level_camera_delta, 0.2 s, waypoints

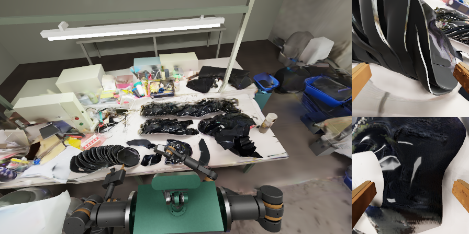R -161 1174 608, -44 86 26, 87 48 -11, 67. L -454 1123 468, -5 35 94, 93 -33 17, 72. Camera 1213, -2 76 65, 100 2 0

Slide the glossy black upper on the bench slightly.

R500500500500500500499 L500500500
